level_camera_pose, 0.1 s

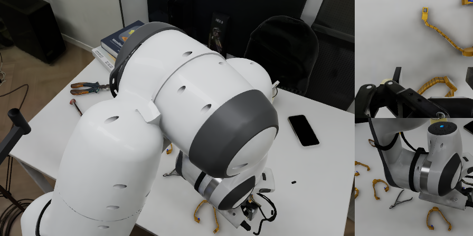R 167 909 357, 0 100 -2, -69 1 73, 89. Camera 962, 0 79 62, 100 0 0
R542727339500600498431501573089

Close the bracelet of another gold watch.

R534725335500600500416500555088
